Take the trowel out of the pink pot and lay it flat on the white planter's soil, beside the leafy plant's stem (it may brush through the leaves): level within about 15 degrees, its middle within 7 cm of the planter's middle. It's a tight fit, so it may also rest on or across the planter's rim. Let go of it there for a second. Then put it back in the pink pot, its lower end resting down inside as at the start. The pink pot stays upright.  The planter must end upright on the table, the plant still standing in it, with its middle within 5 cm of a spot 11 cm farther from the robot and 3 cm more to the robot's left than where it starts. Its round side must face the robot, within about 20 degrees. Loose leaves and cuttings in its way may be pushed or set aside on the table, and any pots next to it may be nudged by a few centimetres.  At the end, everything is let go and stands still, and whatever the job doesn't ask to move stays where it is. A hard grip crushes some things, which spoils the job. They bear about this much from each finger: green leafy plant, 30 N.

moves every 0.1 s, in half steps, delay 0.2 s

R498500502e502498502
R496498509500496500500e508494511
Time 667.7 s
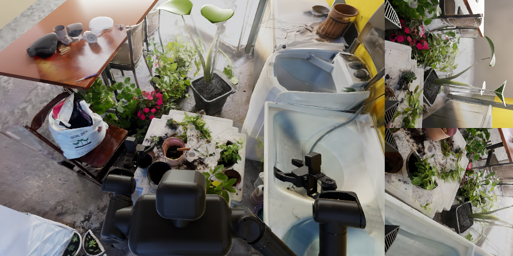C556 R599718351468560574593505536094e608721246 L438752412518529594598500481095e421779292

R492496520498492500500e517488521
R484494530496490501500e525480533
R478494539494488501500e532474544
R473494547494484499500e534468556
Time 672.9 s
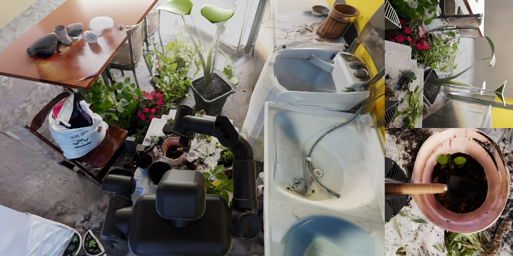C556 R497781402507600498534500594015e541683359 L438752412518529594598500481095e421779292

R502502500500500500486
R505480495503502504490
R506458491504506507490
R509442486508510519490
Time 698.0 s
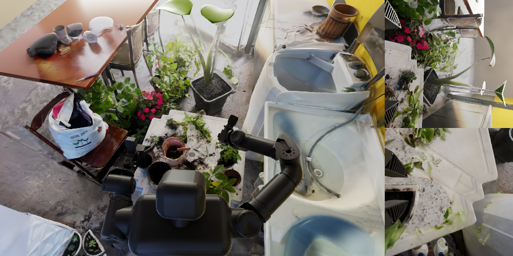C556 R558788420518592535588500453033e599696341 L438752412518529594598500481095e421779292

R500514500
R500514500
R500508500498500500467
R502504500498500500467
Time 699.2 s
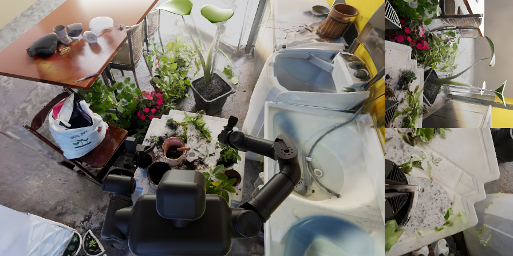C556 R559790419518592534588500452011e598697342 L438752412518529594598500481095e421779292

R507482525502518500490
R510484530504522499490e490516510
R512488528504526499490e488522513
R514490530504530499490
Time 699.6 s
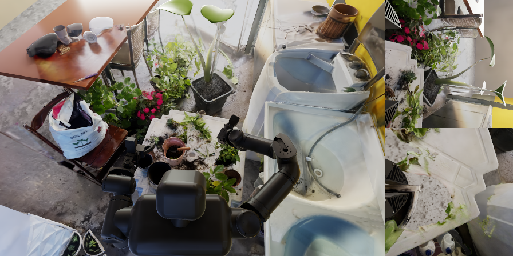C556 R561789421523593530581499441011e597697343 L438752412518529594598500481095e421779292

R512490530502530500490
R514490528502532502490
R516488527504532501490
R516488525504532499490e481524514
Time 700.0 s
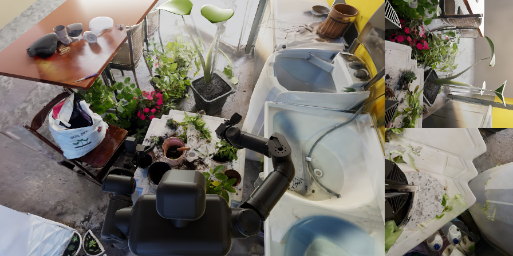C556 R564789425529593524566499425011e593701346 L438752412518529594598500481095e421779292

R513490524502532500490e479528515
R511492522502532502490
R512490520502532500490
R512490518502532500490
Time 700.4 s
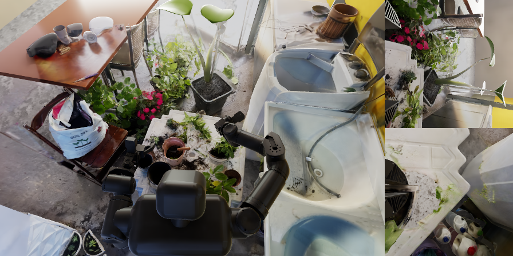C556 R567789428534592517547499412011e588705350 L438752412518529594598500481095e421779292

R512490518504532499490
R513490516504532499490e474522514
R513492514502532502490e474524512
R511494512502532502490
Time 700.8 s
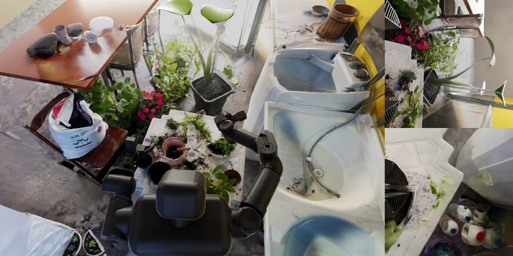C556 R570789431539592509526499403011e582708353 L438752412518529594598500481095e421779292

R511492512502532500490
R512492510502532502490
R514492507502528502490
R511492506502526500490
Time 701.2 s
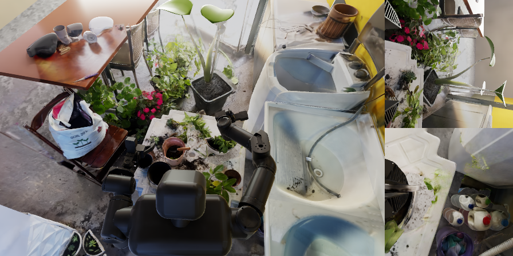C556 R572789432539592501504499400011e576711356 L438752412518529594598500481095e421779292

R508494507502522500490
R506496507502518500490e477518505
R505498505502514500490e482518504
R502502502500512502490
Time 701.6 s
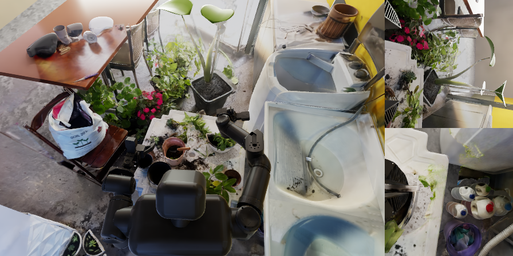C556 R574789432540592495489500401011e571713358 L438752412518529594598500481095e421779292

R500506502500508502490
R500512502
R500512500
R500510498
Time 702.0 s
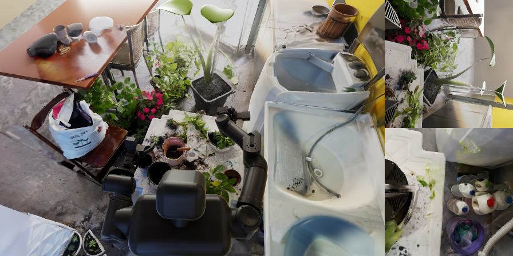C556 R575789433538592493483500401011e568715358 L438752412518529594598500481095e421779292

R502510498500500500522
R502510498500500500522
R499504496500500500518
R500498500500500500508
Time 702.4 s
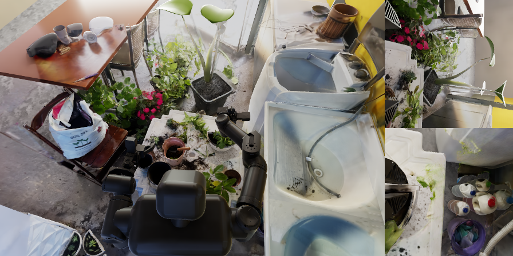C556 R575791433538592494483500401025e568716358 L438752412518529594598500481095e421779292

hold
hold
hold
hold
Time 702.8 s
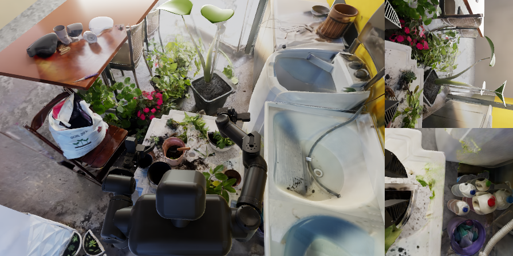C556 R575791432538592493483500401032e568716358 L438752412518529594598500481095e421779292

R498476500
R498452500
R503424504
R506410501502496500500
R511402504502490500500
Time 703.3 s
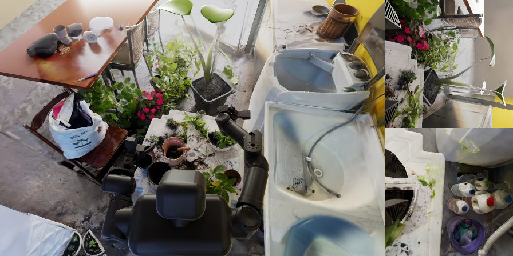C556 R574782432538592493483499401032e570710358 L438752412518529594598500481095e421779292

R515404503500486498500
R513424501502488498500
R513442501502490498500
R506474499500494500500
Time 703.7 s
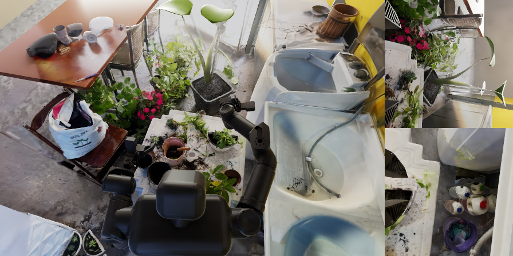C556 R576764433539592497491501400032e575698357 L438752412518529594598500481095e421779292

R504490499
hold
hold
hold
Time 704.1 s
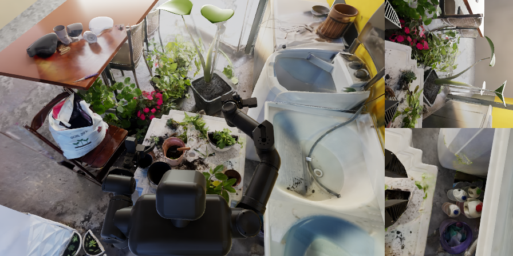C556 R576760433539592498494500400032e577694355 L438752412518529594598500481095e421779292

hold
hold
hold
hold
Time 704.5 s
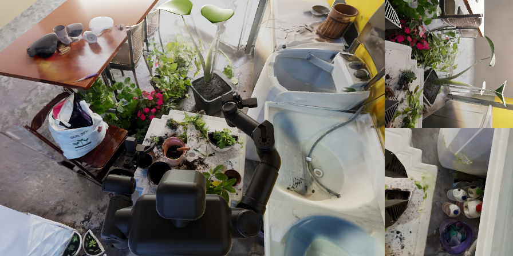C556 R577761433539592498494500400032e577694355 L438752412518529594598500481095e421779292

hold
hold
hold
hold
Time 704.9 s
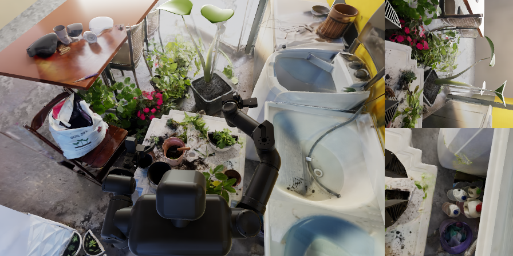C556 R577761433539592498494500400032e577694355 L438752412518529594598500481095e421779292

hold
hold
hold
hold
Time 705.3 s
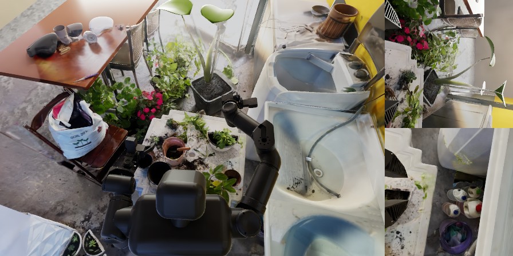C556 R577761433539592498494500400032e577694355 L438752412518529594598500481095e421779292

done
